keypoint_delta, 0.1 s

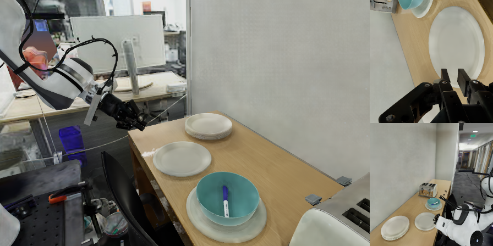R -164 376 716, 82 52 -22, -50 85 13, 20. Camera 514, -1 46 89, 100 1 0

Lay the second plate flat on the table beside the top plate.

R500497501501499505507492502
